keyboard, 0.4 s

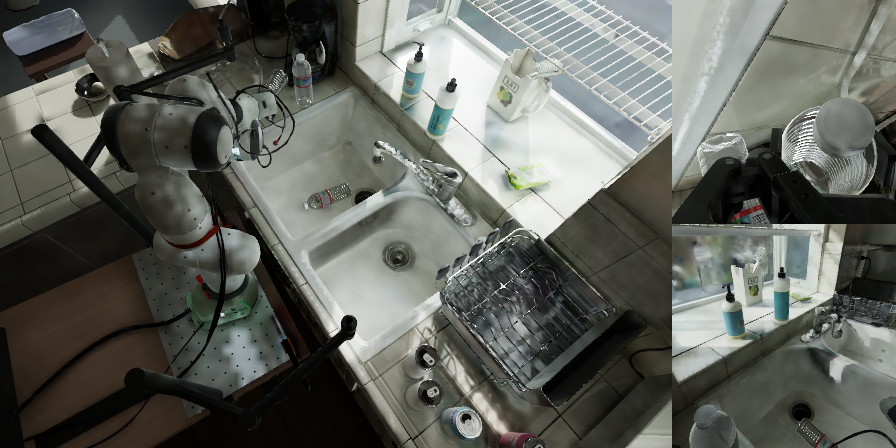R -253 926 950, 5 65 76, -84 -38 38, 62. Camera 1013, 0 88 47, 100 0 0

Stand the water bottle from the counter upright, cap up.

> d8 r25 s26 k6 e9 j10 x1
